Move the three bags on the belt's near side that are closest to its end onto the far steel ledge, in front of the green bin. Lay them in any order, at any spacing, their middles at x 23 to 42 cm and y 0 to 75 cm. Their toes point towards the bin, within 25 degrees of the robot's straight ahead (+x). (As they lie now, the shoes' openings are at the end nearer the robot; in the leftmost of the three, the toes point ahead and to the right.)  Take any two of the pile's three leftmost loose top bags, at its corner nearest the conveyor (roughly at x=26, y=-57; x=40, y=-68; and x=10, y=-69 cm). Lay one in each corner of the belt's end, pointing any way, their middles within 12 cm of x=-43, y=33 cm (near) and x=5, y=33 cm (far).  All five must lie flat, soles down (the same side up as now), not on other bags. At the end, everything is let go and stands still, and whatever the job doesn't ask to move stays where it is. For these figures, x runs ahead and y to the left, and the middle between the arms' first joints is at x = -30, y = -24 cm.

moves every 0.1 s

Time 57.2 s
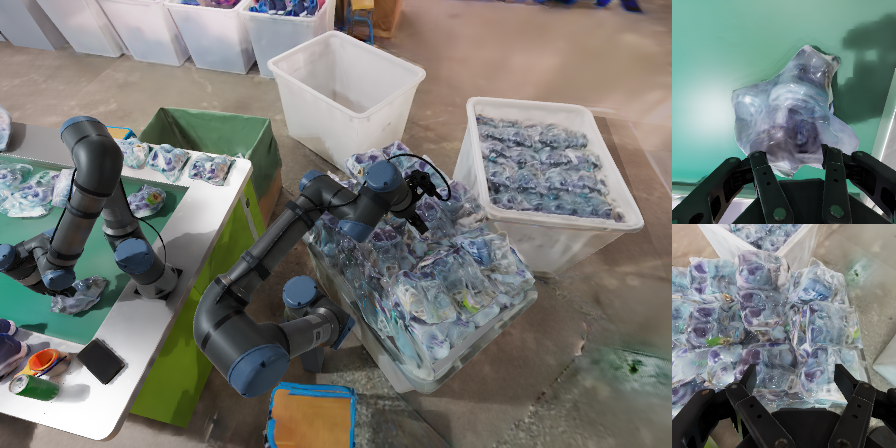C553 R556703403542587526551501414088 L243794380501600501600499492055

L499434499500500501532
L500432499500500500532
L499439499500500500532
L499449499500500500519
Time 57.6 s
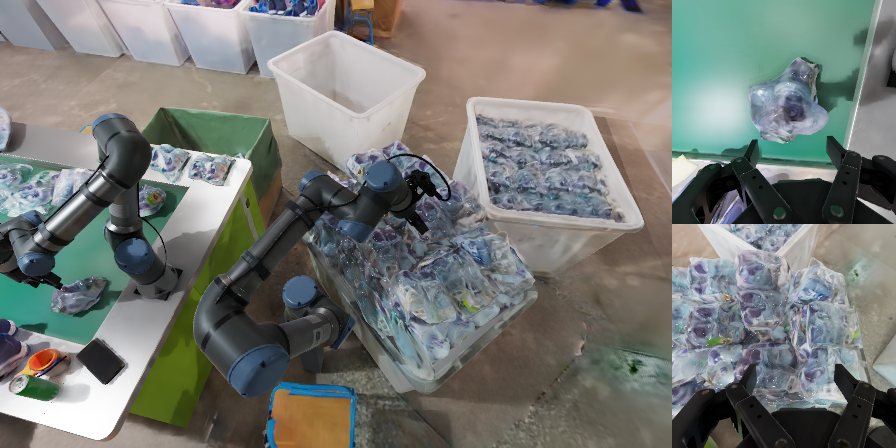C553 R556703403542587526551501414088 L243771380501600501600499492085

L499467500500500500507
L500477500
L500491500
L500495500
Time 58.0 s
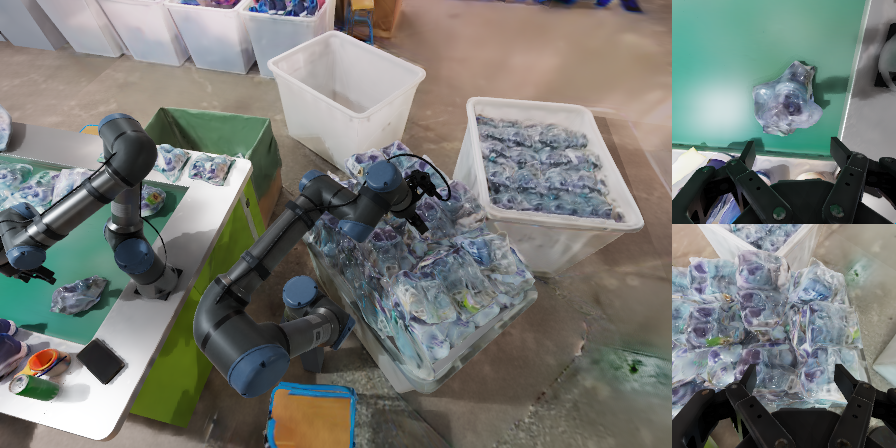C553 R556703403542587526551501414088 L243764380501600501600499492088

hold
hold
hold
hold
